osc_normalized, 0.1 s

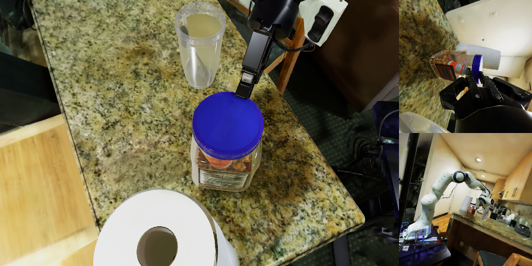R 660 -1 194, 31 87 -38, 13 35 93, 23. Camera 710 292 626, 4 -44 -90, -100 -8 0

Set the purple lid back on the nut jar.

[-0.008, 0.001, -0.014, 0.000, 0.000, 0.000, 0.99]
